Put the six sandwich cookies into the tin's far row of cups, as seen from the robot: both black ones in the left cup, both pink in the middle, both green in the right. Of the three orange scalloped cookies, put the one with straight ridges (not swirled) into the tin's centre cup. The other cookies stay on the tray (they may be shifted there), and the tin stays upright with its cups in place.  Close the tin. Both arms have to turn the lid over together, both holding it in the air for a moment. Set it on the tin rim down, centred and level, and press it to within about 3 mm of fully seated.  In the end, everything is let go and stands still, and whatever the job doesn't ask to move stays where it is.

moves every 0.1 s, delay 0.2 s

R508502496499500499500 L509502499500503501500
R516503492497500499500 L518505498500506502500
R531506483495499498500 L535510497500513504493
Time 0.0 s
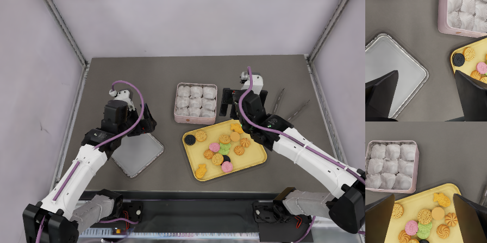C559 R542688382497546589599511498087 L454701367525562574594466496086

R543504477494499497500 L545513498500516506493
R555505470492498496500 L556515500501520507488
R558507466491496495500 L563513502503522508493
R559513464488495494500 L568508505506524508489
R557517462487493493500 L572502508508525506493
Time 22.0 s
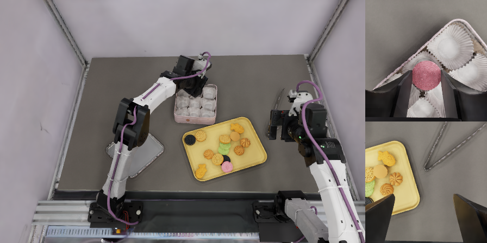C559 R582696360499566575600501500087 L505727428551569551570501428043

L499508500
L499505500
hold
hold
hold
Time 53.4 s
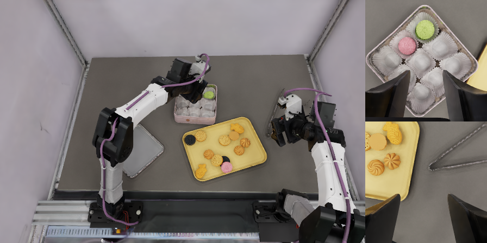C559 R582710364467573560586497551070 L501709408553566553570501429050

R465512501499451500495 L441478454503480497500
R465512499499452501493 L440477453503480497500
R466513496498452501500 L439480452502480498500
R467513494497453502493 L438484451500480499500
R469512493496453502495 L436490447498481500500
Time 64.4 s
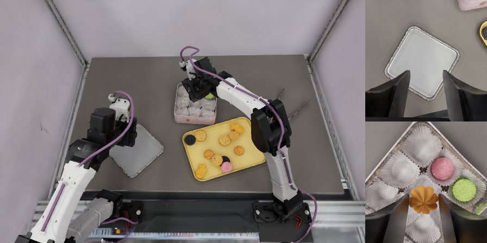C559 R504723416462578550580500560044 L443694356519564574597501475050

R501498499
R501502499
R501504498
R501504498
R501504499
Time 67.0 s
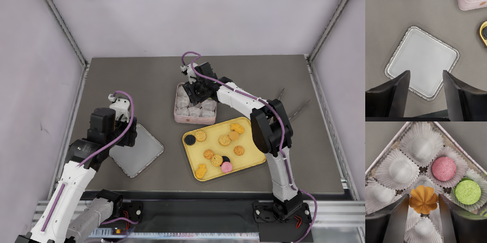C559 R504728415461576552580500560044 L443694356519564574597501475050

R500514500
R500512499
R500506499
hold
R500498500
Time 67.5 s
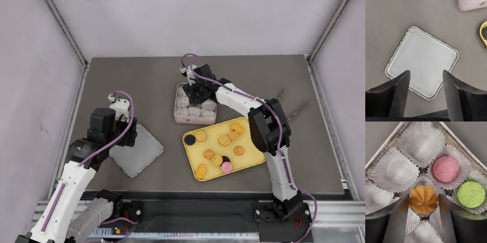C559 R504732415461577551580500560044 L443694356519564574597501475050

R500498500
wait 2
R500499500500500500514
R500498500500500500508
R500498500500500500507
hold
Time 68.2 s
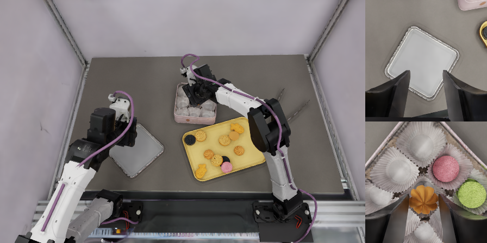C559 R504732415461577551580500560049 L443694356519564574597501475050

hold
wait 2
R500486500
R500474500
R501452496
R502433493
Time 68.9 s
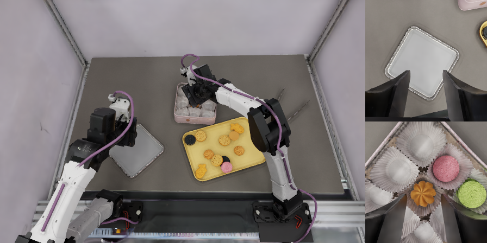C559 R504732415462577550580500560051 L443694356519564574597501475050

R513441468504504502500
R523453443506509504500
R531470423508513505500
R528478427511515508500
R524485437514517509504
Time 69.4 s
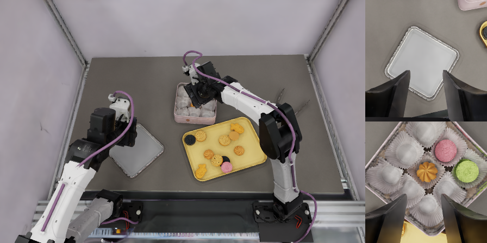C559 R509720403464579550581499559051 L443694356519564574597501475050

R525491441514518510500
R527492441514519510505
R528491440514520510500
R529492440514521510500
R530495440513521510500
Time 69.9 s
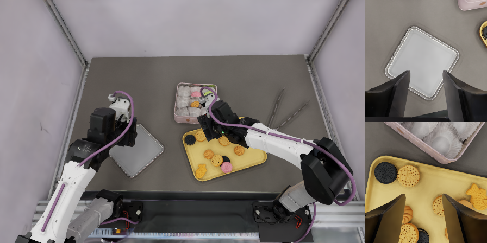C559 R521721370469572562588497548056 L443694356519564574597501475050

R531506445511520508500
R533516450508520506500
R531523465505517503500
R528525478503515500500
R522516493502513500500
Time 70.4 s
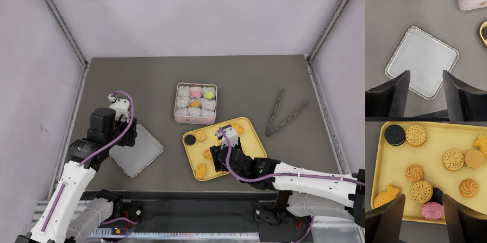C559 R529722344469560574593501537056 L443694356519564574597501475050

R516507501502510500500
R511502503502508500500
R510501503502506499500
R510502503502505498500
R509502502502504498500
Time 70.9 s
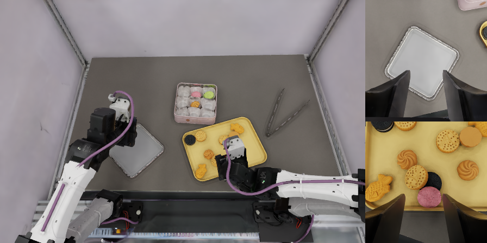C559 R533726340475559577596503529056 L443694356519564574597501475050

R508502501501503498500
R506502500
R503501500
R502500500
hold
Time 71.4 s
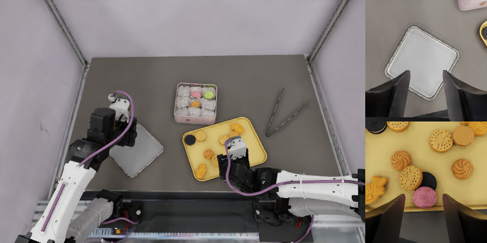C559 R535727341478558579597501526056 L443694356519564574597501475050

hold
hold
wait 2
R499508500
R498515500
R498514500
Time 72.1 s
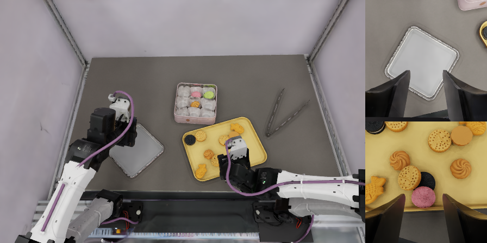C559 R536727341479558579597501525056 L443694356519564574597501475050

R495513501
R492509502501500503500
R492509503501500503500
R493509502
R492505503501500504500
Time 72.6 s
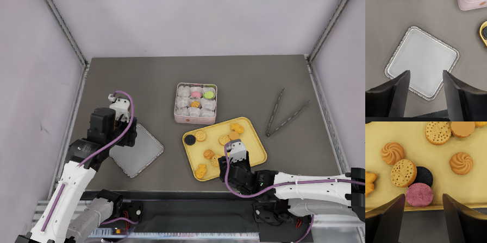C559 R537733340481559578597498525056 L443694356519564574597501475050

R492505503501500504500
R493505502501500503500
R493507502
R494505502
R494502502501500503500
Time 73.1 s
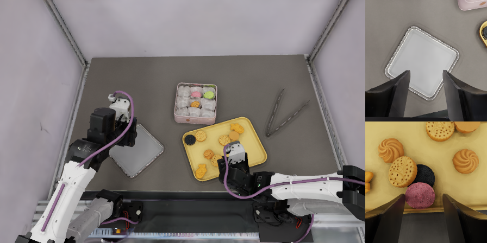C559 R537736340480559578597498525056 L443694356519564574597501475050

R494499502501500503500
R494498502501500503500
R495498502
R495499502
R496499501
